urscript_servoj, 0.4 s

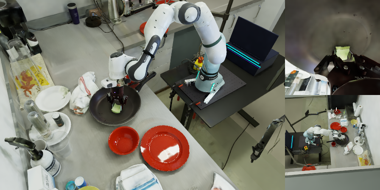R joints -45 35 36 -110 -5 148 -56, 670 -79 18, 23 26 -94, -71 71 2, 46. Camera 914 625 985, -34 -56 -76, -85 52 0
servoj([-0.7782, 0.6050, 0.6308, -1.9138, -0.0820, 2.5914, -0.9754])
rq_move(118)

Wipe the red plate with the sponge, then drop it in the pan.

servoj([-0.7659, 0.6024, 0.6230, -1.9103, -0.0943, 2.5958, -0.9806])
rq_move(235)
